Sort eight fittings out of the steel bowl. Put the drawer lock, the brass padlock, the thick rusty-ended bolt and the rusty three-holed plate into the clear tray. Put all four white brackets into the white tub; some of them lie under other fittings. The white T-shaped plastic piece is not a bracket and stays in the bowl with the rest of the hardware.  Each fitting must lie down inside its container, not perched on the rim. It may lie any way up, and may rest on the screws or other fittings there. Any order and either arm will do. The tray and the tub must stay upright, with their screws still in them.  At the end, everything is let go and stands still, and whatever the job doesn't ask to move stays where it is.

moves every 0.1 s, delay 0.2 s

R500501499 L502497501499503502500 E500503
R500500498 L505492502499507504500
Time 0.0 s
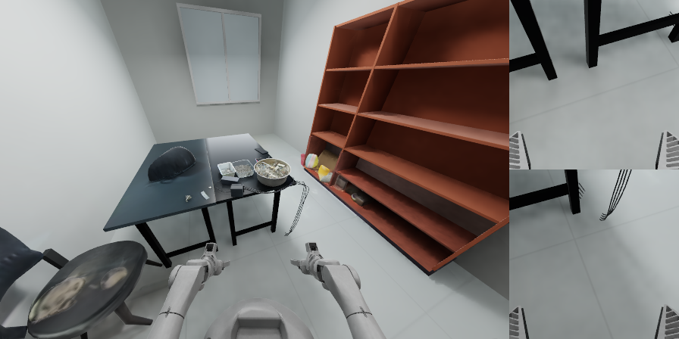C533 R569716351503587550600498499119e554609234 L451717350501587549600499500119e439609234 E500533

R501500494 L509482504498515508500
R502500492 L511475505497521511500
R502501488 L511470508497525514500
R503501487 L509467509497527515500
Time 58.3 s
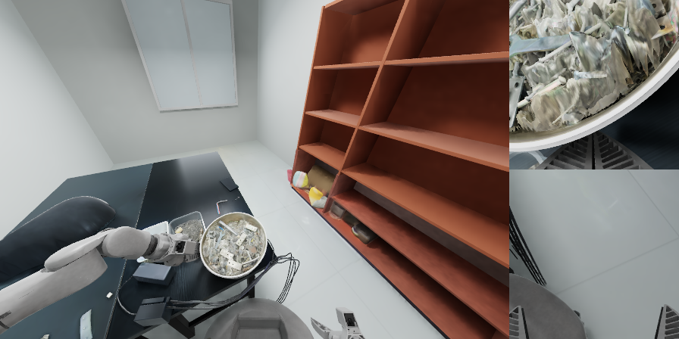C533 R578714287503587550600498498119e556587181 L447661331540585535497539408000e380556228 E500533

L500503502
L500502502
L500502502
L500502501
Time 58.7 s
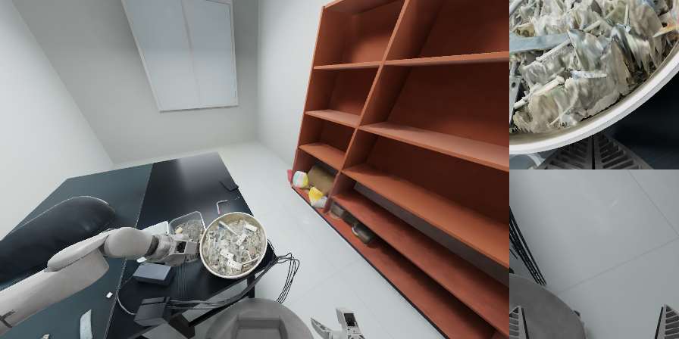C533 R578714287503587550600498498119e556587181 L447662331540585535497539408000e380556229 E500533

L499502501
L499502501
L500502501
L500502501
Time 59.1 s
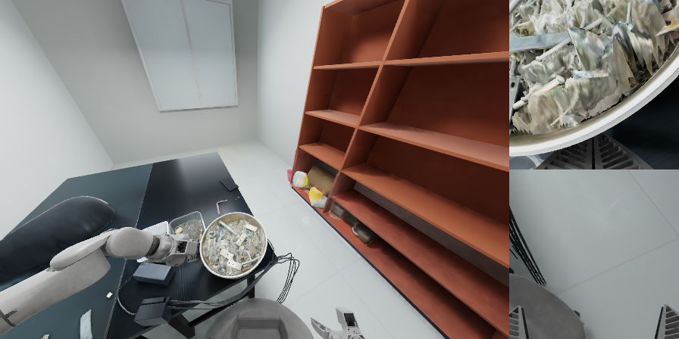C533 R578714287503587550600498498119e556587181 L448662331540585535497539408000e381557229 E500533

L500503501
L500503501
L500502502
L500502502
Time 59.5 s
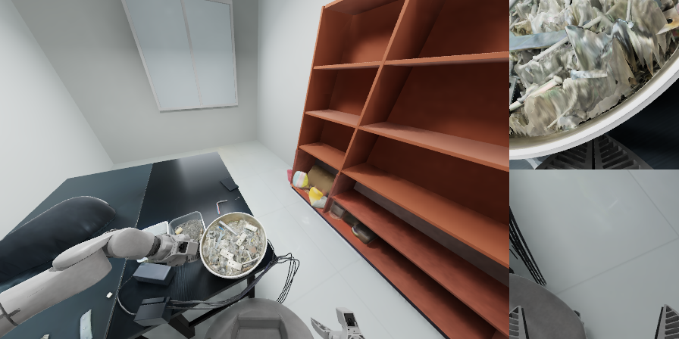C533 R578714287503587550600498498119e556587181 L448663332540585535497539408000e381557230 E500533

L500502502
L499502501
L499502501
L500503501
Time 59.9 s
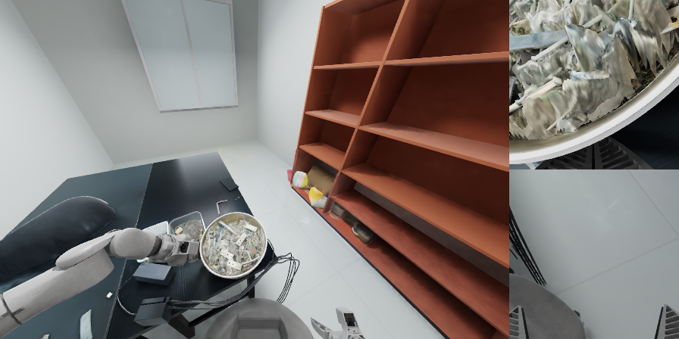C533 R578714287503587550600498498119e556587181 L449664332540585535497539408000e381558231 E500533

L500502501
L500501502
L500502501
L500502501
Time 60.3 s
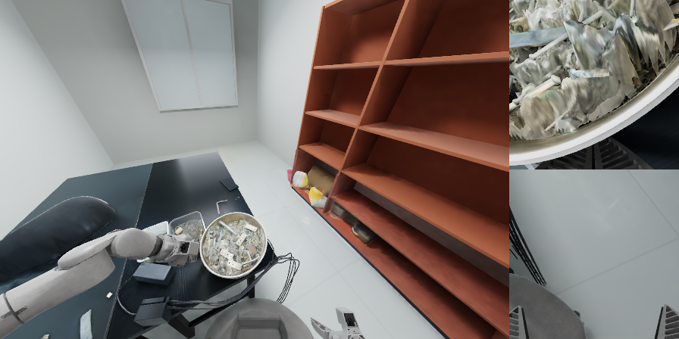C533 R578714287503587550600498498119e556587181 L449665332540585535497539408000e381558231 E500533

L500502501
L500502501
hold
hold
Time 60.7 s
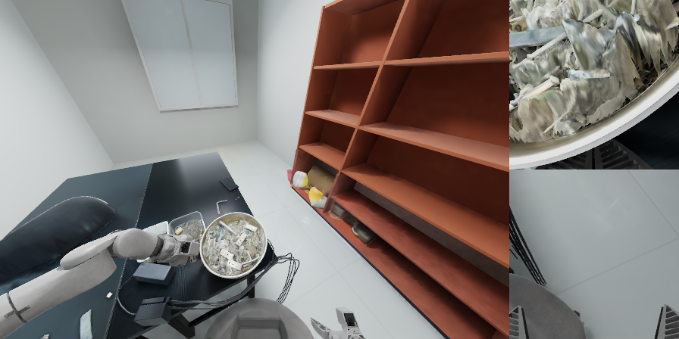C533 R578714287503587550600498498119e556587181 L449665332540585535497539408000e381558232 E500533

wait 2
L498500500
L498500499
L498500499
L498500498
L498499499
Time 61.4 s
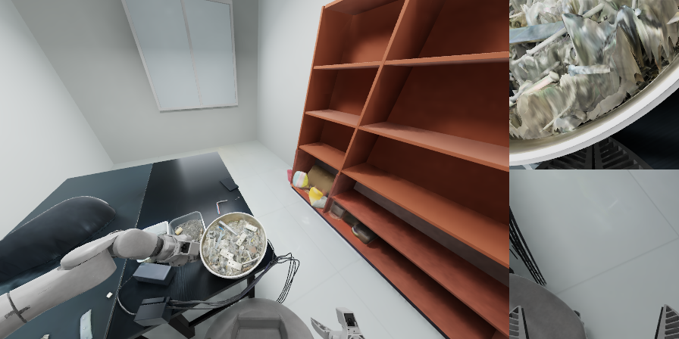C533 R578714287503587550600498498119e556587181 L448666333540585535497539408000e381558232 E500533

L498499499
L499499499
L499500498
L499500498
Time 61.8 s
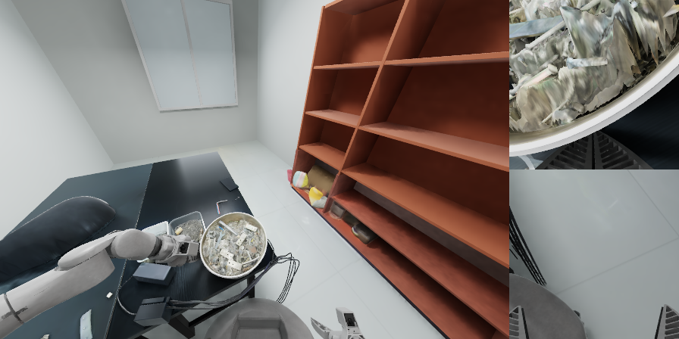C533 R578714287503587550600498498119e556587181 L447666332539585535497539408000e381558231 E500533

L498499498
L498499498
L499500498
L499500498
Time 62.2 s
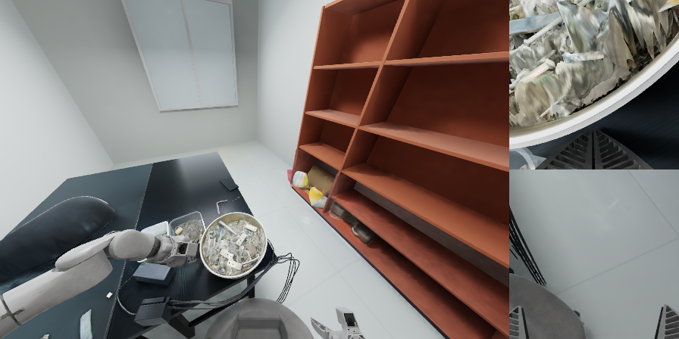C533 R578714287503587550600498498119e556587181 L446666332539585535497539408000e381557230 E500533

L498499499
L499499498
L499500498
L499500498
